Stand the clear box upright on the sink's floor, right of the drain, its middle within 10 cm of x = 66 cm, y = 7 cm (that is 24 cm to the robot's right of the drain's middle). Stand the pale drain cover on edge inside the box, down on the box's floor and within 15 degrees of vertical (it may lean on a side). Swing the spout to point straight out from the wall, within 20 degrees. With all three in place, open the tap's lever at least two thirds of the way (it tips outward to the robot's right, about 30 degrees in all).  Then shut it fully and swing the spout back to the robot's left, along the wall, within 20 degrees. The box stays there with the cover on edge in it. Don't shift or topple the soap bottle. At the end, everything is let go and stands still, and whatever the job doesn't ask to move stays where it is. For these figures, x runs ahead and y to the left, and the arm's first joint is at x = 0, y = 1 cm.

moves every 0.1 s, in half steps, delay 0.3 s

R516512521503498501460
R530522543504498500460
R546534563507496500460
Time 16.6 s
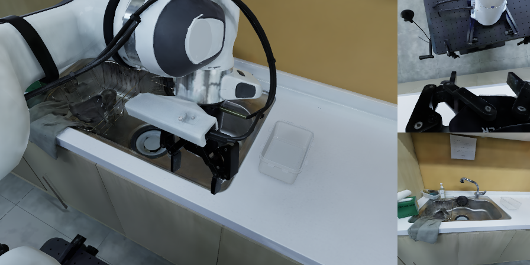C548 R499621324494594468421515559088e431554253

R553538575508494502465
R559538581508494502475
R560534585511494502485
R560532585511494502495
R558530586511494502500
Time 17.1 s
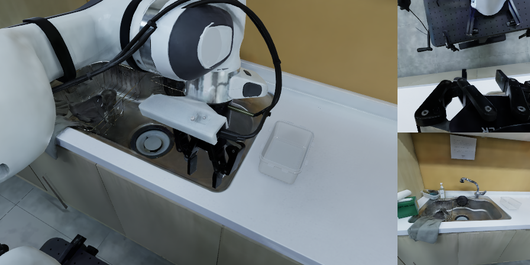C548 R505627333496596471420514558045e435552258

R558530586511494502500
R557530589511494502500
R559530588511494502500
R560532590512494504500
R560532590512494504500
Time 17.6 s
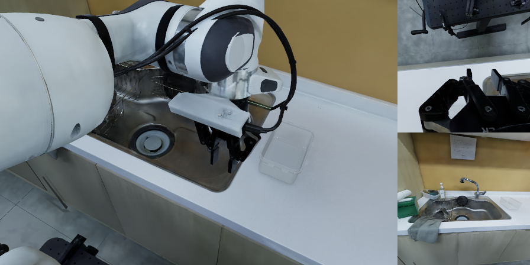C548 R516635347498597477418512556039e444550269

R562532589511494502500
R562532589511494502500
R560532590511494502500
R560532590511494502500
R546520568507494503500
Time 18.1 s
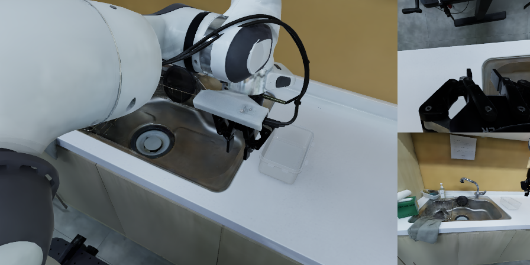C548 R526642361499599483416509554039e452550280

R546520568508494502500
R549522573508494502500
R556526580511494502500
R562532586511494502500
R565536589513494501500
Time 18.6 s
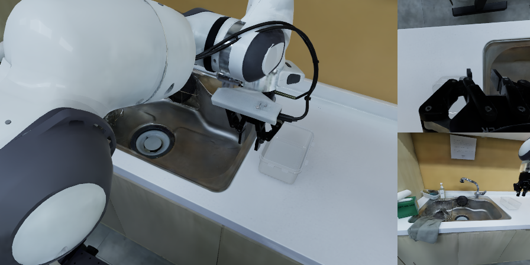C548 R534648372499599487415506552039e460552291

R567536590512494500500
R566534588510494501500
R562530581510494501500
R556526573510494501500
R550520563510496501500
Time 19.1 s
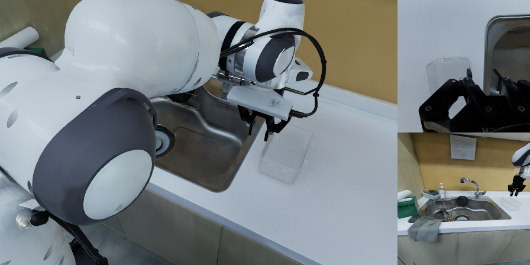C548 R543655386500600493413504550040e467557301

R540512548508496502500
R534508542507496503500
R528504537506496501500
R526502533506496501500
R522502531506498501500
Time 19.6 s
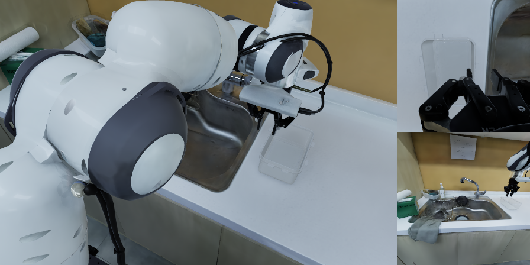C548 R550660395500600496412502548040e473562309

R521502529506498501500
R521502529506498501500
R520502528506498501500
R518502524506498501500
R513500520506498501500
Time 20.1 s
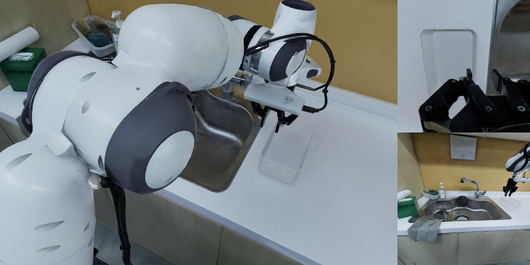C548 R552661398501600497412502547040e475564312

R511498517506498501500
R510496515506498501500
R509494513506498501500
R509494513506498501500
R506496510
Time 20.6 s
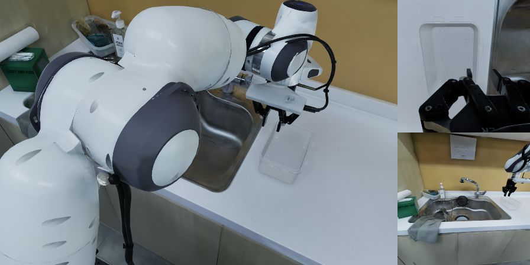C548 R553662400501600498412502547040e476566313

R504498507
R502500503
hold
hold
hold
